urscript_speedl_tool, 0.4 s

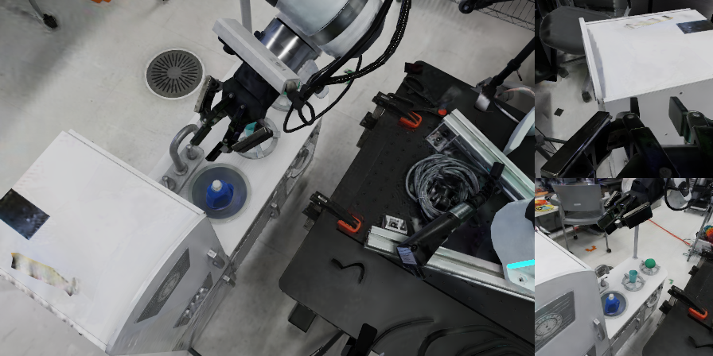R -97 631 287, -65 46 -60, -68 0 73, 35. Camera 1081, 0 94 35, 100 0 0

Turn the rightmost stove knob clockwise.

speedl(in_tool([-0.001, 0.001, -0.002, 0.00, 0.00, 0.00]), a=5)
rq_move(156)
